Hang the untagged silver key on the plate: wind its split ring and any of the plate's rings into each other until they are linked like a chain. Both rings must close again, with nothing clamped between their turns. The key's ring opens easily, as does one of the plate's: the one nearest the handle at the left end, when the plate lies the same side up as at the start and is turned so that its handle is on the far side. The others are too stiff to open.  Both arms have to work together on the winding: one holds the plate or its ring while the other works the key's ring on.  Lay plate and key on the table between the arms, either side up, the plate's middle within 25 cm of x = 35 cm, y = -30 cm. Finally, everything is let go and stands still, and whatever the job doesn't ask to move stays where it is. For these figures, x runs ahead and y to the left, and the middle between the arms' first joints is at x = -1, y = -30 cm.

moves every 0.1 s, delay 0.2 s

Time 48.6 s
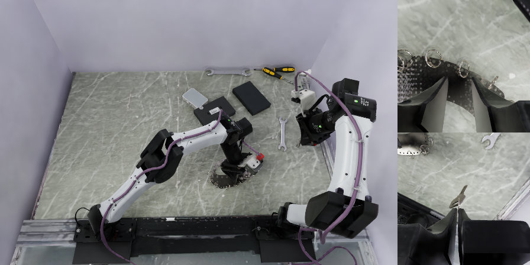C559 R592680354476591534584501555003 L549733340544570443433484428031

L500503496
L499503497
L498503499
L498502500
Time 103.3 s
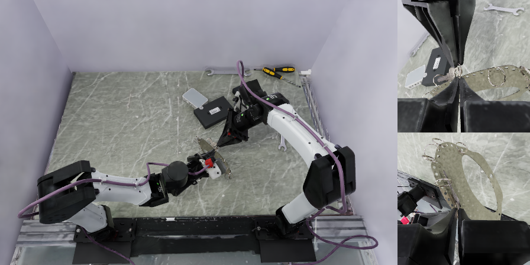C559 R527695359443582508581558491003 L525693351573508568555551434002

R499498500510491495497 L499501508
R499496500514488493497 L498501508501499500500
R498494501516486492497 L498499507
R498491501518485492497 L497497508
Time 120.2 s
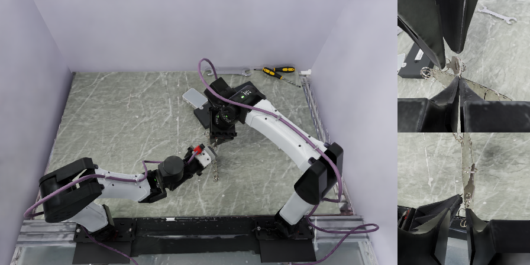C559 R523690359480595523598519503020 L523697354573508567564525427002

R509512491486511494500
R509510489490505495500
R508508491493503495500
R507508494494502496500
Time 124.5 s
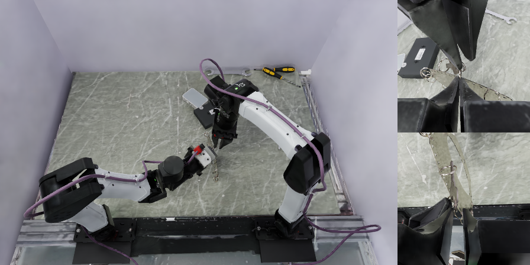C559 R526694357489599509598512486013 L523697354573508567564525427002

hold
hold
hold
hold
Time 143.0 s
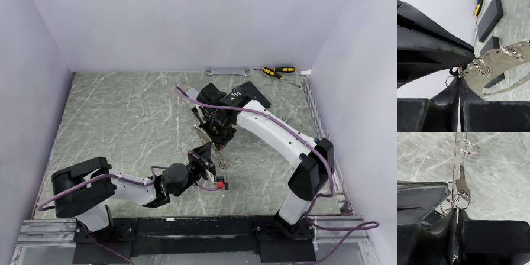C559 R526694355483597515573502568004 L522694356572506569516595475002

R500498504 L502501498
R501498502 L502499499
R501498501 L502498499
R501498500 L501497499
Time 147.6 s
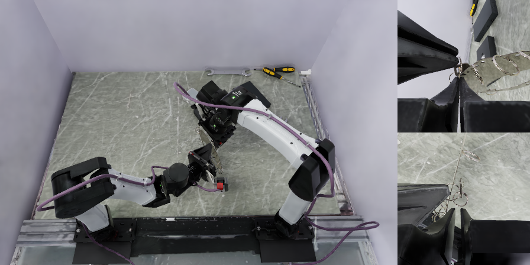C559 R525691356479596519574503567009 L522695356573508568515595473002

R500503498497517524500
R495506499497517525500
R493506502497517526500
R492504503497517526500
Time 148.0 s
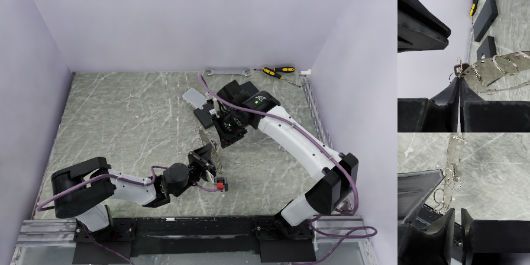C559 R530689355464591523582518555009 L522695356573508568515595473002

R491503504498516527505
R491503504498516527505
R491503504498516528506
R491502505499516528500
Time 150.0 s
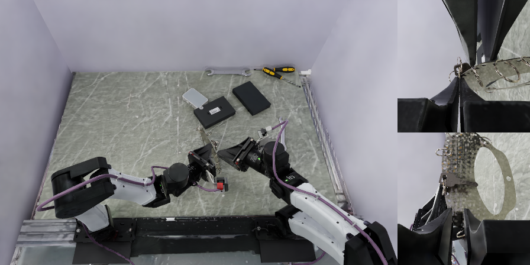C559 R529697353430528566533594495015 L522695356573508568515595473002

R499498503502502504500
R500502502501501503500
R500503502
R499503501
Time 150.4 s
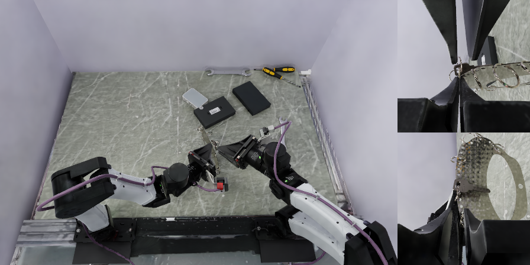C559 R529694354431523568529596497015 L522695356573508568515595473002

hold
hold
hold
R500502499
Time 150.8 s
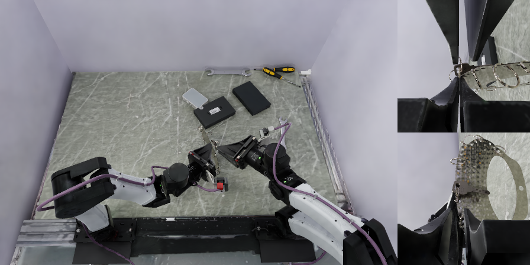C559 R528694355430521569527596498015 L522695356573508568515595473002

R501503499
R501503499
R500502499
hold
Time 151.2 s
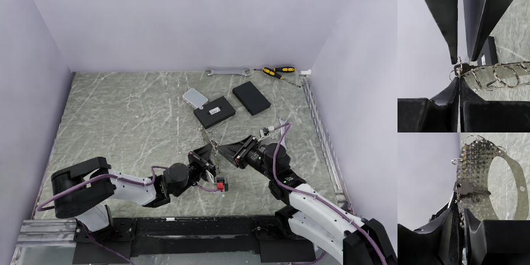C559 R528694355430521569527596498015 L522695356573508568515595473002

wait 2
R499501501
R498502502
R497502504
R496500505
R495496505501500500496
R495492505503500501500
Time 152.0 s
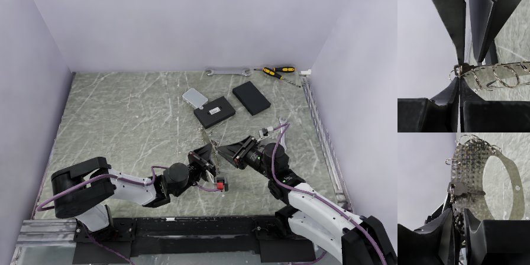C559 R528697355431525568529596495015 L522695356573508568515595473002

R495489505504500502495
R495487506504500502500
R496487506504501502500
R496487506504501502500
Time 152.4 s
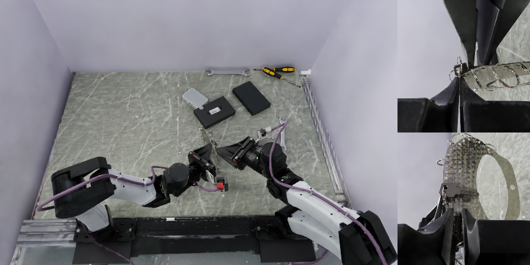C559 R528698355431526567530595494011 L522695356573508568515595473002

R496485505505501502500
R497485505505501502500
R497485505504501502500
R497485505504501502500
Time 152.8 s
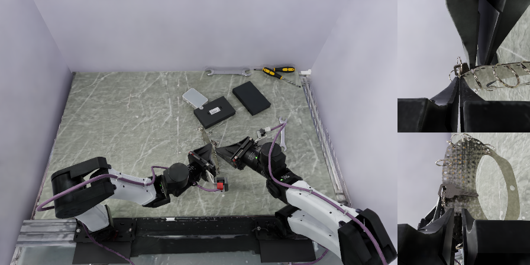C559 R527699356431526567530595494010 L522695356573508568515595473002

R497486505504500502500
R498487504504500502500
R499492503502500502500
R500496502
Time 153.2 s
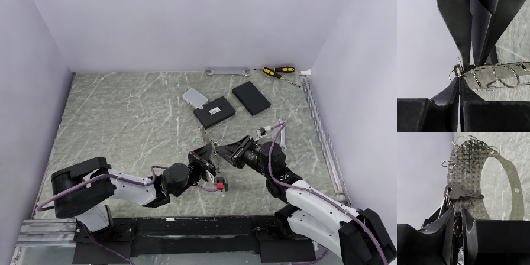C559 R527696356431524568529596496010 L522695356573508568515595473002

R500496502
R500496501
R499497501
hold
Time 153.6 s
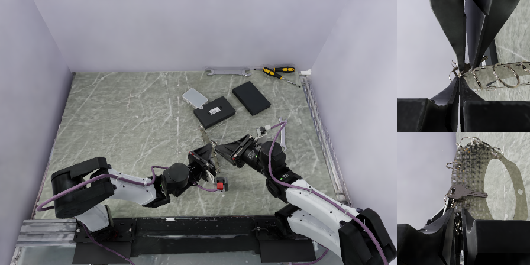C559 R526695357431523568528596497010 L522695356573508568515595473002

R500503499
R501505498
R500505498
R500505498
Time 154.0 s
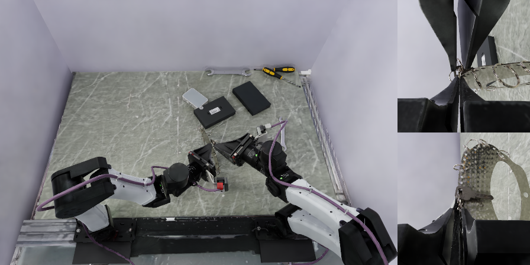C559 R526694357430521569527596498010 L522695356573508568515595473002

R500505498
R501504498499499498505
R501503498499499498505
R502503498499495496505
R502501499500492494500
R502499501502488491500
R500499501503484489500
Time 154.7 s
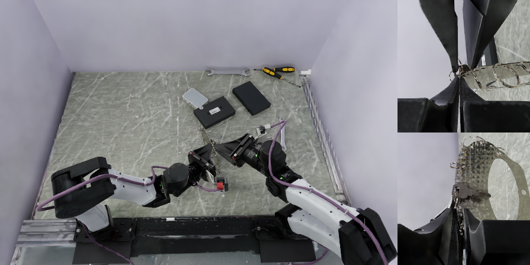C559 R527695357429523567529596497015 L522695356573508568515595473002

R499503499502484489500
R498505497502485490500
R498506495501489492500
R498506495501492495500
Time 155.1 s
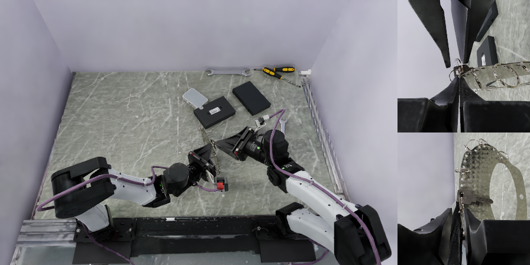C559 R527693359424528559536593503015 L522695356573508568515595473002

R499504497501495497500
R500503499501497498500
R501502500
hold
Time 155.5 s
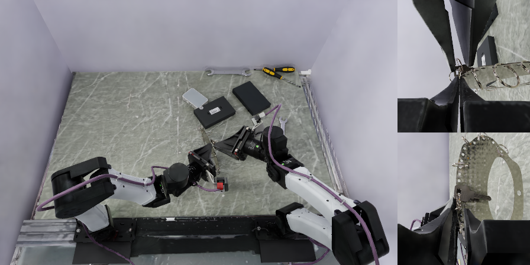C559 R526694358421530554539592505015 L522695356573508568515595473002

hold
hold
hold
hold
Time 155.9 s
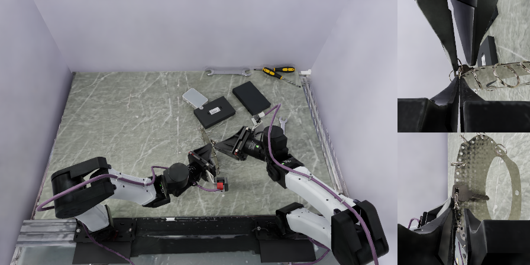C559 R526695358421530554540592506015 L522695356573508568515595473002

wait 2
R500500501
R500499502 L501500500
R501499502501501500500
R501499502
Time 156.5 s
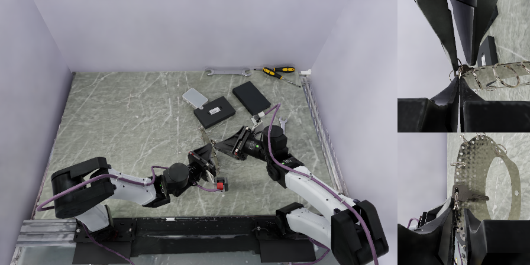C559 R526695358421531553540591506016 L522695356573508568515595473002

hold
L501500500
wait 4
R500499501501501500484
R500499501501501500484
R500499500501501500490
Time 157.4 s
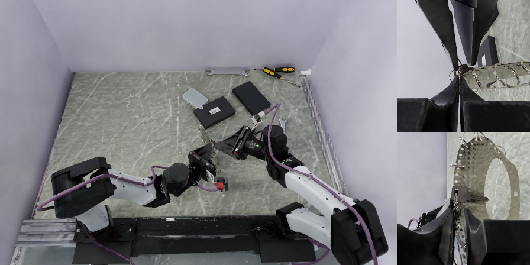C559 R526695358421531554540591506010 L522695356573508568515595473002

hold
hold
hold
hold
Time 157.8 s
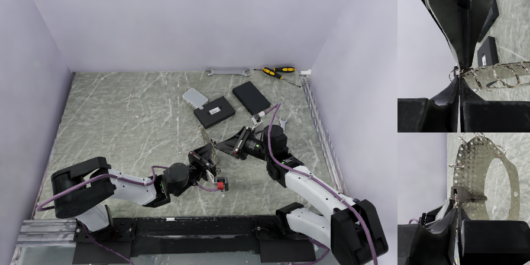C559 R526695358422531554540591506003 L522695356573507568515595473002

hold
hold
hold
hold
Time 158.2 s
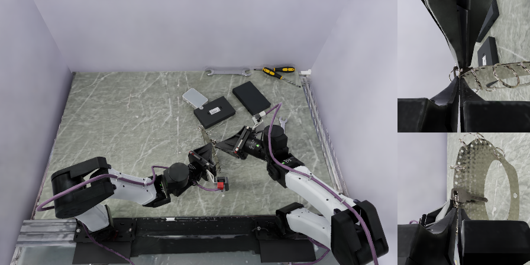C559 R527694359422530555540591507003 L523695356573507568515595473002

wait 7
R500500500496497500497 L499500500500504500500
R500500500493495499497 L499500501500508500500
R500500499489492499497 L499501501500512500500
R500499500486489499497 L497501502500515500500
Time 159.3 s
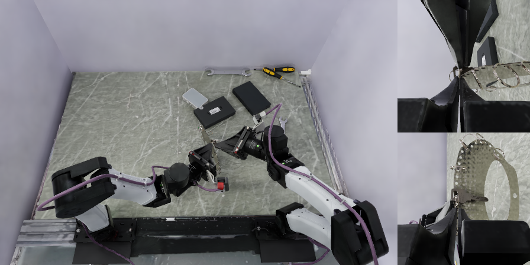C559 R527695358422531554540591506003 L523695356574508567514595473002

R500498500484487500497 L496501500500517500500
R500499498482485500497 L496500498500519500500
R500498496481484502497 L498499496500521499500
R500499495480483502497 L498499495500522500500
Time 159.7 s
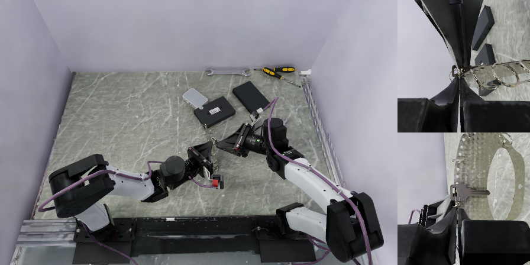C559 R527695360418537543541591498003 L523696359582508557511595470002

R500499493479482504497 L499500493500523500500
R500499492479481505497 L499500491500523500500
R501499492480481507497 L500501490500523500500
R502498491480482508497 L501501490500522500500
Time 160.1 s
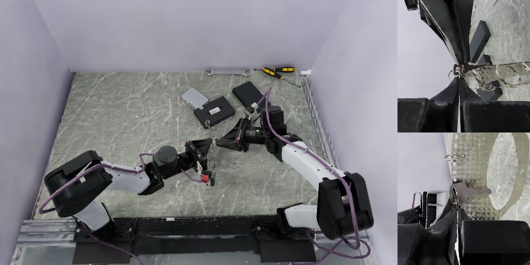C559 R526695361413541526540591489003 L522695361590508543507595468002

R503498491481484508497 L502500491501521500500
R503497490482485508497 L503500492501519500500
R503496491486489506497 L503498493501514500500
R503494491490493505497 L503497494501510499500
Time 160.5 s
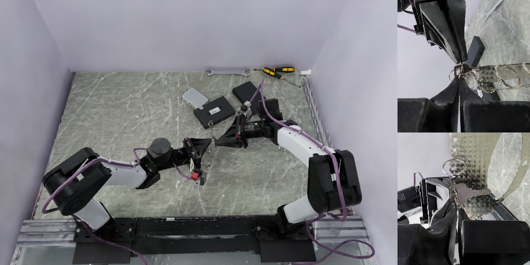C559 R526696361408539507538591482003 L522696360596508527501594467002

R503493492493496504497 L503496494501507499500
R503493494494497504497 L502496496501505499500
R502492495494498504497 L502495498501503499500
R502492496494498504497 L501495498501503499500
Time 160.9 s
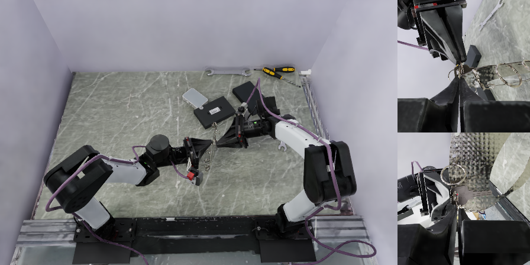C559 R526697360408538501537591480003 L522697359597509521499594466002

R502493497495498503497 L501496499
R501495498496499502497 L500498500
R500497498497499501497
R500499498
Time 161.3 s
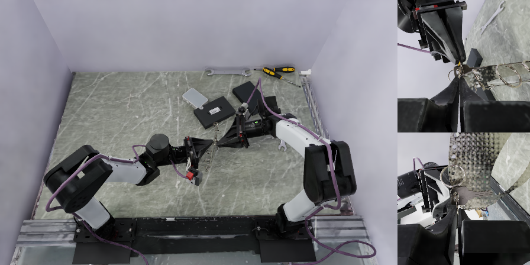C559 R527695359407536499536591478003 L523695359598507519499594467002

hold
hold
L499501501
hold
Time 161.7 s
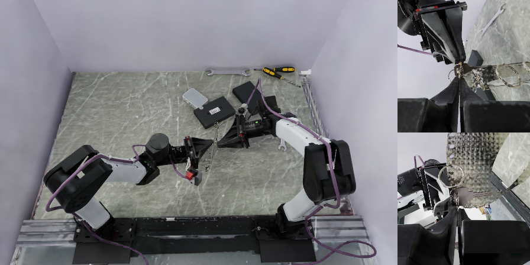C559 R527695359407536498535590476003 L523695358598507518499595467002

hold
L499501501
hold
R500500500499499499497 L499501500500502501500
R500500499498498497497 L499502500501505501500
R500500497496497495497 L500502500502509501500
R501502495494497493497 L501504498502512501500
R501505492490497492497 L502507496501515502500
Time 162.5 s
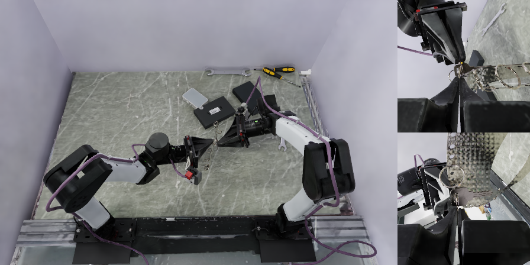C559 R526694360407536496536590476003 L523694359599506516499595469002

R502507491486498491497 L503508494501516502500
R502507489483498491497 L503508493501517502500
R501507488481499492497 L503508492502518502500
R501507487480500493497 L504508491502518502500
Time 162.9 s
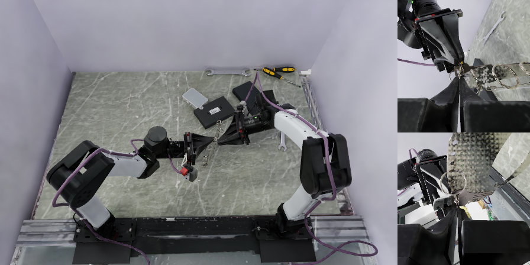C559 R527693360408539492540587471003 L523693360600505505496596471002

R501506486479502494497 L504508491502518502500
R500505487479503495497 L504506491502517501500
R500503489479503496497 L504505491502515501500
R500504491483503497497 L502504492501511501500
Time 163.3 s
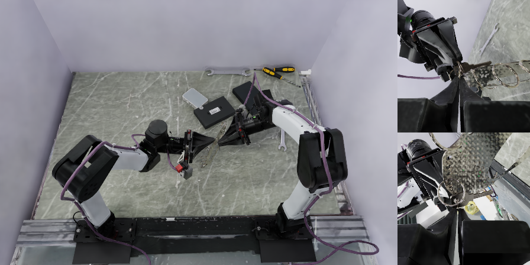C559 R527694358410541486543581459003 L524695359599506490492596474002

R500504492488502498497 L502504493500508501500
R500503493492501498497 L501503494500505501500
R500504494494501498497 L501503494499504500500
R500504494494500498497 L502503494499504501500
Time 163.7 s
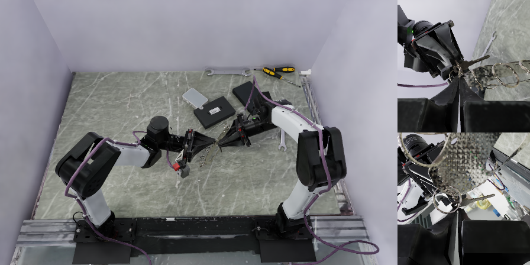C559 R527694358410540484542576451003 L524695359599506484490597476002

R500504494495500498497 L502503495499504501500
R500504495495500498497 L501503495499503501500
R500504496497500498497 L501504496
R500504497 L501504497
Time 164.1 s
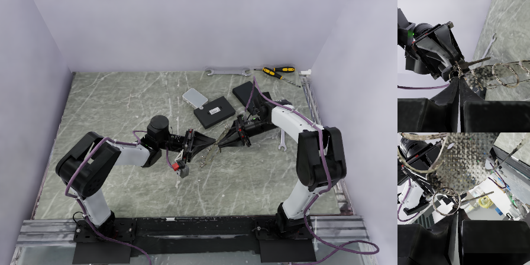C559 R527694357410540483543574448003 L524695358598506482490597477002

R500504497 L501504498
R500504498 L500504499
R500504498 L500503500
R500503499 L499502500
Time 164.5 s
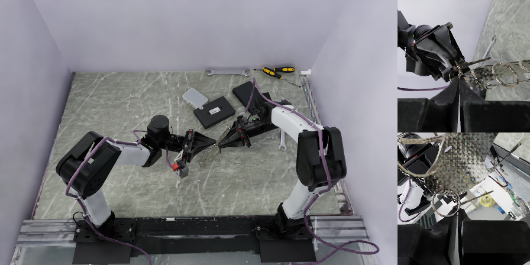C559 R527694356410540483543573447003 L524695358598506481489597477002

R500502499
hold
hold
hold
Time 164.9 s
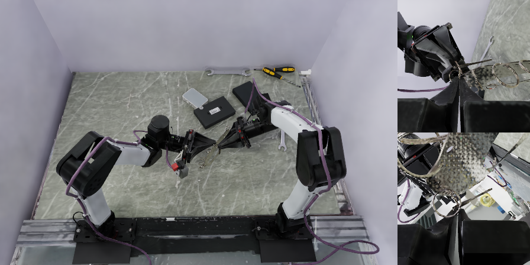C559 R527695356410541482544573447003 L524695358598507480489596476002

hold
R500501500500500500514
R500501501500500500506
R500500500
R500500500
hold
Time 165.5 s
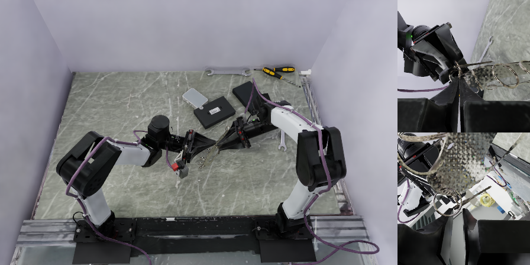C559 R527695356410541482544573447008 L524696358598507480488596476002

hold
hold
R502500501 L500498500
R503499501 L500497500
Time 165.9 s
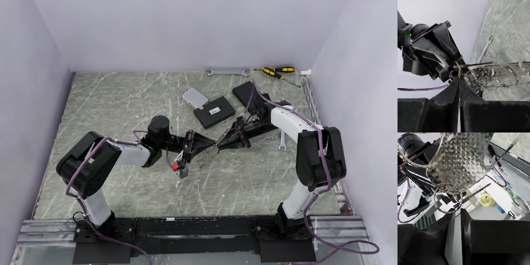C559 R527695356410541482544573447008 L524696358598507481488596475002

R507497502 L500497500
R511495503 L500497500
R518491503 L500498500
R523487505 L501497500
R521487504 L501497500
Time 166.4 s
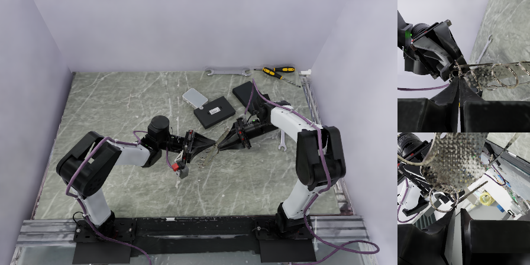C559 R528695355411541481544572446008 L524696358598507481488596475002

R519487501 L501498500
R517489499 L500498501
R517489500 L500498501
R516490502
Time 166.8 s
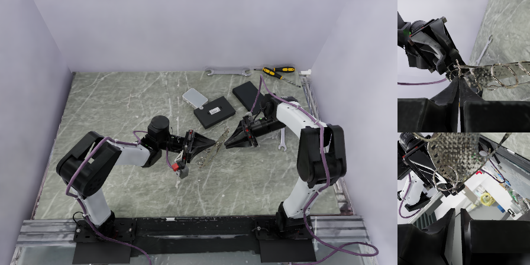C559 R533693356410540482543572446008 L524696358598507481488596476002

R514490501
R511491501
R511491501
R512492501
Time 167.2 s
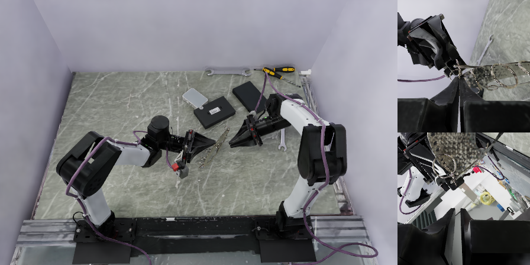C559 R537691356410540482543573447008 L524696358598507481489596476002

R513492502
R510493502
R507494502
R505494501
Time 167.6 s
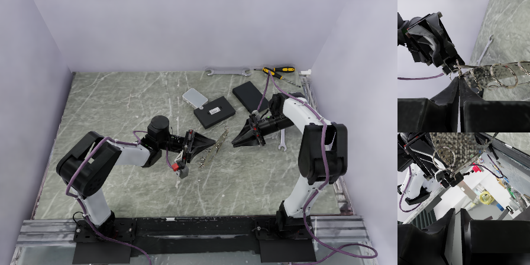C559 R539690356410540482543573447008 L524696358598507481489596476002

R505494502
R505494502
R505495503
R504496503
